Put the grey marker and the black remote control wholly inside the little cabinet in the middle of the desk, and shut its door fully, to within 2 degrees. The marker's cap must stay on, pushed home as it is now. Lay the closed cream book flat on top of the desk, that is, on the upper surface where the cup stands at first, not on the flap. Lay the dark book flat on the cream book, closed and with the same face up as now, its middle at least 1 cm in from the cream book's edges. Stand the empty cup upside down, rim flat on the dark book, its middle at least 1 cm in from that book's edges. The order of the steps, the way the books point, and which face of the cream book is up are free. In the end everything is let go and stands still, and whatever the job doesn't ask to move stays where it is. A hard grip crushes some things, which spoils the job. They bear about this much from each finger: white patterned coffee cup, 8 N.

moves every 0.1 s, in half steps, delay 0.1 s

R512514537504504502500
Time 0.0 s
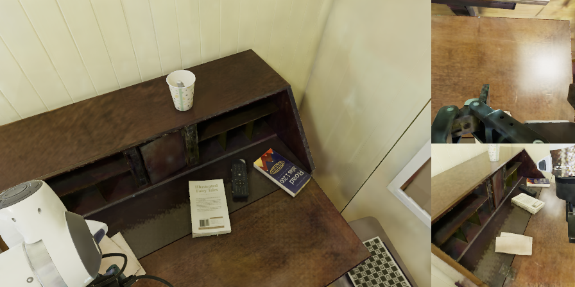C551 R441670271511595470413494451089e514562214

R524526574508508502500
R541542615512512505500
R555552642515512505500
R562562658517512506500
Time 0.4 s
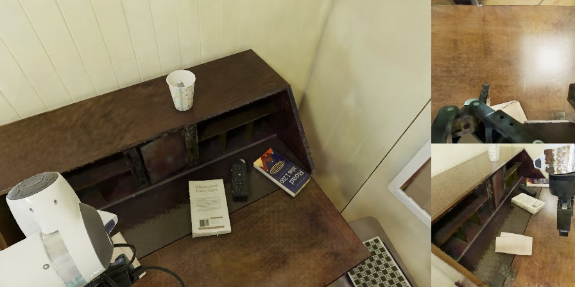C551 R445674283507597475410495456089e513562218

R564564666517512506500
R566566672520512507500
R567566679522512506500
R566564686525512507500
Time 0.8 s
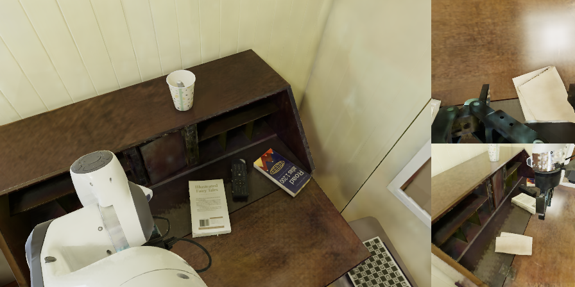C551 R455684307502599485407496464089e510563227

R568564689525512507500
R570566693526512506500
R571566694526512506500
R572566692528510504500
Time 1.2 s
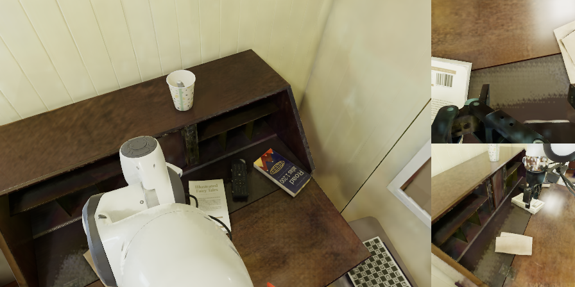C551 R466693334497600498404496472089e508567241

R572566692530510503500
R571566686532510502500
R571564681532510502500
R567560671532508502500
